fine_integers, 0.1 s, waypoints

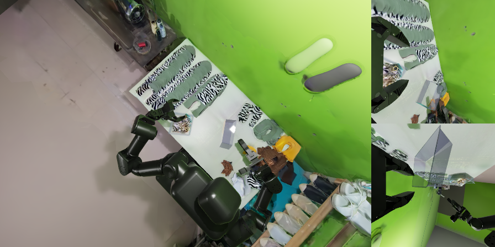R 388 34 167, 19 97 -16, -13 19 97, 51. L 260 438 217, 75 -32 -58, -38 -93 2, 94. Camera 134 285 1318, 6 7 -100, 72 -69 0
38800,3400,16729,281,22298,18664,5076,25990,43826,21654,25871,-4929,13174,9440

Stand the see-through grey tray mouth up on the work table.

38676,3567,16711,259,22265,18759,4971,25990,43826,21654,25871,-4929,13174,9440
